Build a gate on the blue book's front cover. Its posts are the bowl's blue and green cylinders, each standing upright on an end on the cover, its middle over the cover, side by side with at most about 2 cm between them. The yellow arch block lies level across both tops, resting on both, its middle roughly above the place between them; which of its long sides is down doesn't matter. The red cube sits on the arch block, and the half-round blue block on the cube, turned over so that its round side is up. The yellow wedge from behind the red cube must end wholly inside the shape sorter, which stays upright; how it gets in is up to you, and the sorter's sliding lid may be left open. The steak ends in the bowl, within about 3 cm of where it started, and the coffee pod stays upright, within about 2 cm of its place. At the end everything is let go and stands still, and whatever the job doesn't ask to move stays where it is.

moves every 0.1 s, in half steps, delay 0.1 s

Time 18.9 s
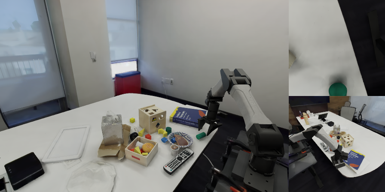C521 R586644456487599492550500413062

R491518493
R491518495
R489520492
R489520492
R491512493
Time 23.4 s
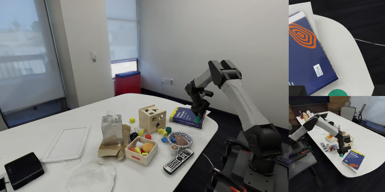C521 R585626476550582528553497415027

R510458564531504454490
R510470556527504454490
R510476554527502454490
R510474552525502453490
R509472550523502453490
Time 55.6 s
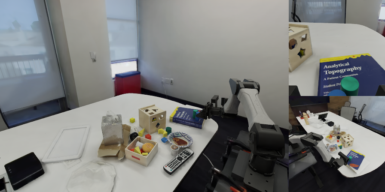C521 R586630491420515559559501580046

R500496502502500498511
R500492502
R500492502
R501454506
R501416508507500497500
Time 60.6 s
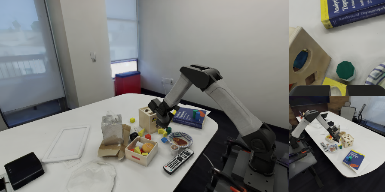C521 R522634457525568569579527445000

R494494515
R492492513
R490492513
R490492513
R492494511
R495496507
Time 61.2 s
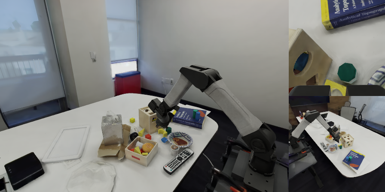C521 R522634459525567570579528445000

R497498504
hold
hold
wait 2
R507512509505500497500
R511524518507502491500
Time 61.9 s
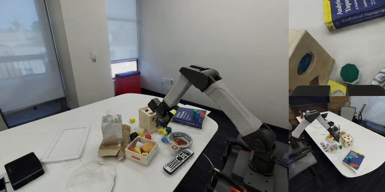C521 R521634460524566571579529446000

R517528521508504487500
R519524521510504487500
R515516522507502493500
R513510524505502495500
R513510524
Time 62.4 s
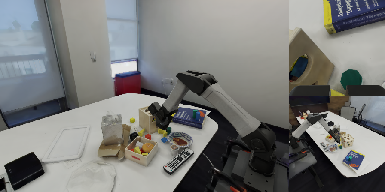C521 R523639464527561574580529447000

R511512524
R511516520
R511518520
R509518520
R509516520
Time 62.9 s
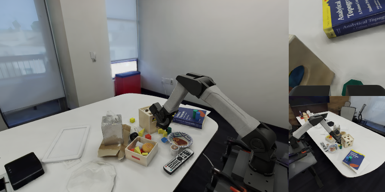C521 R525642469529560575580528446000

R505512521
R503510521
R500506514
R497506504497496504500
R484494487499496504500
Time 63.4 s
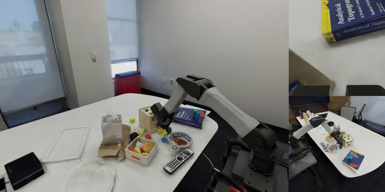C521 R527643474531559575579528446000

R472484473501496504500
R470472469501496506500
R467458465503496507500
R464440456505498509500
R461422452507500509500
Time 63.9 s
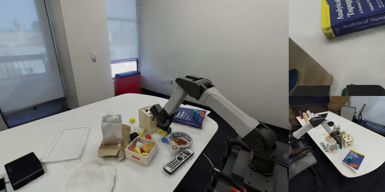C521 R525644470530559575580527447000

R467428452505502509500
R472440459505502507500
R481454465503502507500
R489464468503504505500
R490464472503502505500
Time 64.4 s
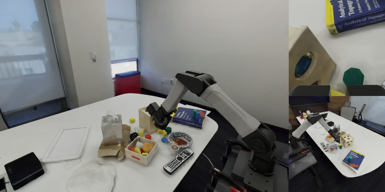C521 R521638463529560575581527447000

R487464476503502505500
R487464476
R487464476503502505500
R488466474
R489466480503502505500
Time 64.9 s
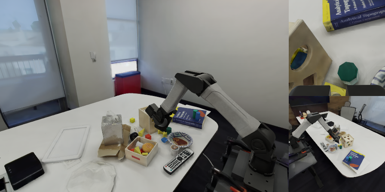C521 R521639459530560574581526447000

R490464486503500507500
R489464492505500507500
R489464492505500507500
R489464492505500507500
R489464494505500507500
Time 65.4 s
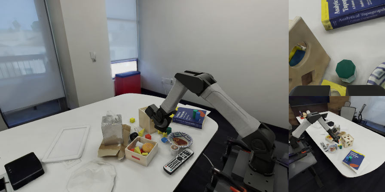C521 R521639457530560574581525446000

R486466498505500507500
R488478498
R496492497
R503504494
R505506497
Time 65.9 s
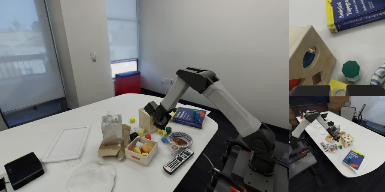C521 R519634457528559575580529447000

R504504499
R502504498
R502504498
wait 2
R501466504498488498500
R500428510498476498500
R503414509495462493500
R501416508493454491500
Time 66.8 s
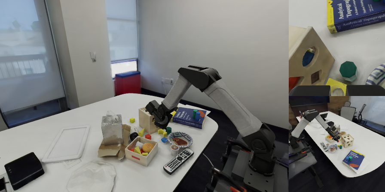C521 R520629456525559576583528451000

R512442498487452482500
R521470485480450475500
R519484481478448474500
R519484481477446476500
R517482482479446479540
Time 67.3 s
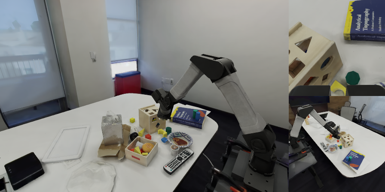C521 R522617455510563577595518473000

R515484484479446479540
R513492484481444479532
R510500485483444481510
R513508484483444481500
R515514484482446483500
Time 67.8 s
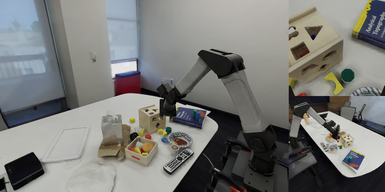C521 R525615452497571570600504501041

R513520484482446483500
R512524486484446483500
R510528487484444485500
R510532487484444485500
R510540489484444485500
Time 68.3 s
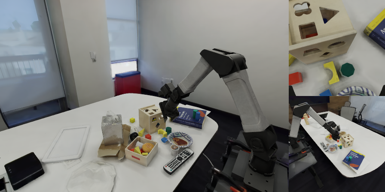C521 R528618450485578561595495530041

R507546493484444485500
R502558500486452486500
R497562508489462490500
R492554515493470493500
R491544517494476497500
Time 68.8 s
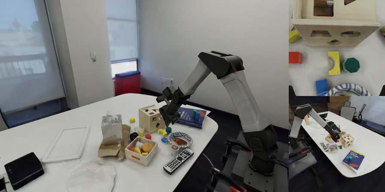C521 R530625448478584549584490554041

R493530521496482499500
R493528519498488500500
R493528519498492502500
R493532519498494502500
R493534519498494502500
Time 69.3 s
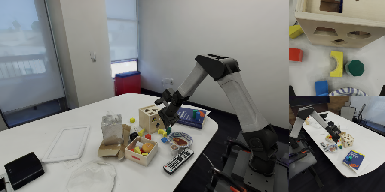C521 R529628449476585547580490559041

R493534521
R495528519
R495522517
R498518516
R498516516
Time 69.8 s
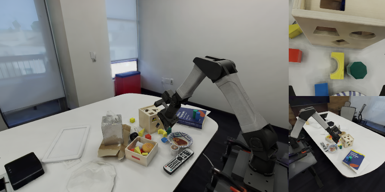C521 R528631450476585546579490560041

R498518514
R498518514
R500516510
R499510504
R497502504
R496498501
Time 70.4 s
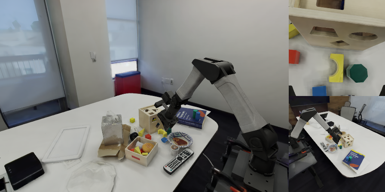C521 R528633451475586545579491561041

hold
hold
hold
R494510501498504500506
R485520504496508499506
R485526506496508499500
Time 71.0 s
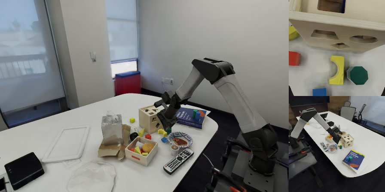C521 R527633452474585545578491561045

R491526503494510499500
R492524501496508499500
R491522503498506500500
R493522505
R495522507
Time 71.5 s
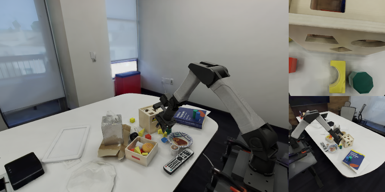C521 R526638454475586544580492560047

R495520509
R495520509
R493520509
R493520509
R495514503
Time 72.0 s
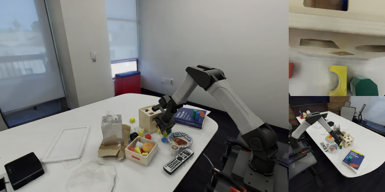C521 R524642457475586544580492560047

R495514503
R495514505
R495514505
R495514503
R495516505
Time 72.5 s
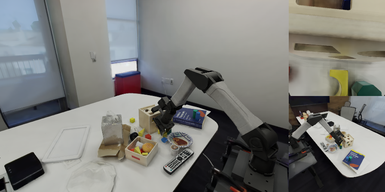C521 R524645458475586544580492560047

R495514505
R498510502
R500506498
hold
hold
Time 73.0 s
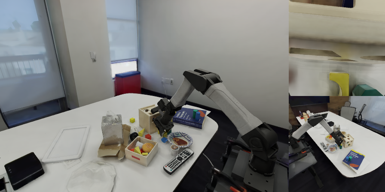C521 R523647459475586544580493560047

hold
R500502500498502500460
R500502500498502500460
R500500498498500500469
R503502494498500498474
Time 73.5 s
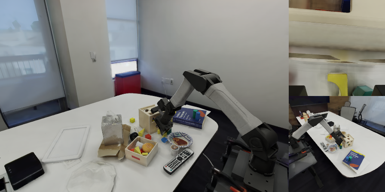C521 R523647459475586545581493559027

R503502496498500498474
R503502496498500498474
R498456502502500500490
R493412509506500503490
R493366509508500503490
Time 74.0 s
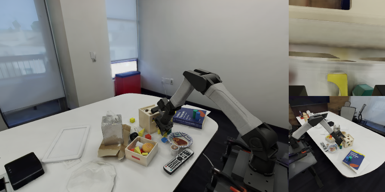C521 R523647458476587543581493559027

R487324518513500508490
R482346526517500511490
R494348525515500510490
R514356514507500505490
R549358526507504505490
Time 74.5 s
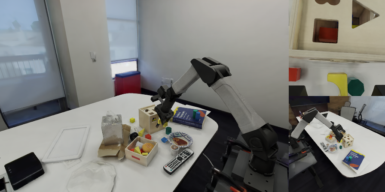C521 R524626458477588542581493558027

R569348553514504512490
R556374557518504513490
R559414549515500510490
R558452533507498507490
R563472526501496506490
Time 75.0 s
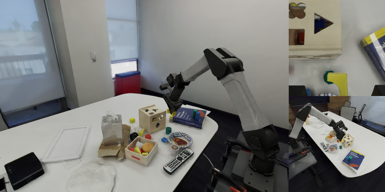C521 R538611464480587545585493552027

R552472520501496506490
R561472525503496507490
R563472528505496507490
R568474531503496507490
R555474525503496507490
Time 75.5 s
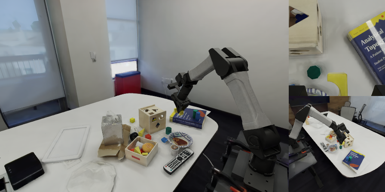C521 R551611467481588543587495549027

R556472529505496507490
R560472533505496507490
R568474535505496507490
R554478530505496507490
R558484529503496505490
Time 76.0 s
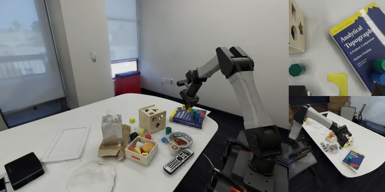C521 R565608473481588544589496546027

R563488528503496505490
R568484533503496507490
R557484527503496507490
R553484526505496505490
R543488523505494505490
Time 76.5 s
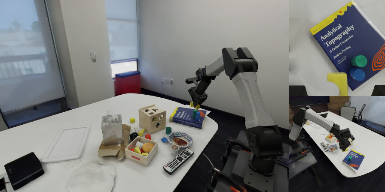C521 R579607478481588544591498542027

R537490520503494505490
R530492519503494505490
R530490517503494505490
R526490514503494505490
R520490513503494505490
